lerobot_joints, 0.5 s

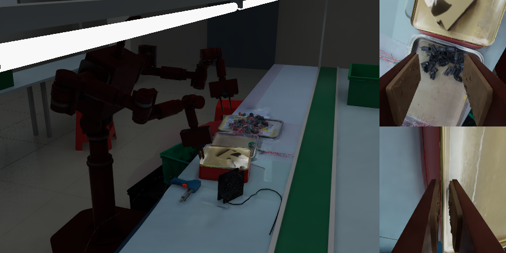R joints 4 99 15 -54 55 83 -38, 490 -37 80, 23 7 -97, 96 13 24, 6. L joints -20 84 -28 -71 -72 96 9, 550 176 265, 23 -23 -94, -91 -38 -14, 33. Camera 1024 -1678 861, -32 88 -34, 94 34 0
{"right_j1.pos": 4.0, "right_j2.pos": 99.0, "right_j3.pos": 14.7, "right_j4.pos": -53.9, "right_j5.pos": 54.8, "right_j6.pos": 82.6, "right_j7.pos": -37.6, "right_grip.pos": 8, "left_j1.pos": -19.9, "left_j2.pos": 84.0, "left_j3.pos": -27.6, "left_j4.pos": -70.6, "left_j5.pos": -71.7, "left_j6.pos": 96.2, "left_j7.pos": 9.1, "left_grip.pos": 44}

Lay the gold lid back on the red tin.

{"right_j1.pos": 3.7, "right_j2.pos": 99.1, "right_j3.pos": 14.7, "right_j4.pos": -53.7, "right_j5.pos": 54.6, "right_j6.pos": 82.2, "right_j7.pos": -37.4, "right_grip.pos": 0, "left_j1.pos": -19.9, "left_j2.pos": 84.0, "left_j3.pos": -27.6, "left_j4.pos": -70.6, "left_j5.pos": -71.7, "left_j6.pos": 96.2, "left_j7.pos": 9.1, "left_grip.pos": 45}
